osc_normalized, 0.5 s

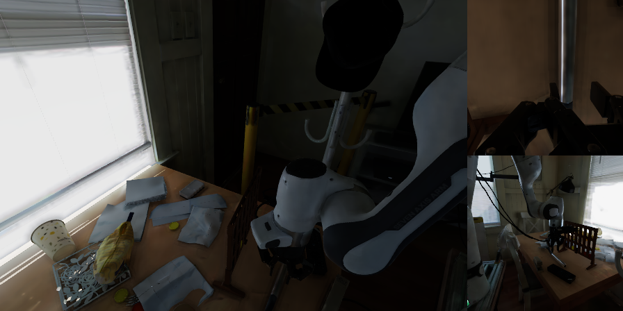R 429 251 67, 0 0 -100, -96 -26 0, 41. Camera 288 590 642, 59 -61 -53, -71 -70 3

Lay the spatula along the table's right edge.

[0.008, -0.009, -0.249, 0.000, 0.000, 0.000, 0.07]
